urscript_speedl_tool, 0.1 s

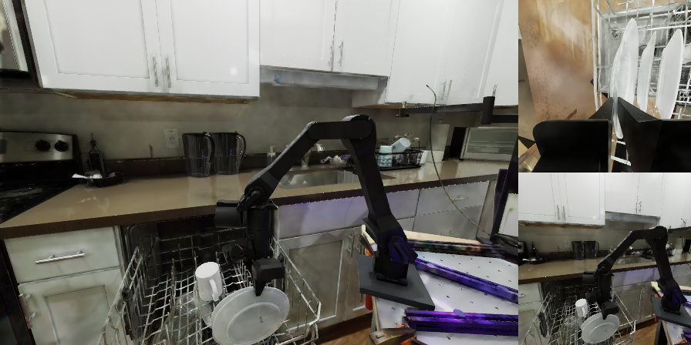R -3 382 420, -1 96 -30, -31 28 91, 3. Camera 301, 0 22 98, 100 0 0

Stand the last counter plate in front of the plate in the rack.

speedl(in_tool([-0.012, 0.022, 0.055, 0.00, 0.00, 0.00]), a=5)
rq_move(255)
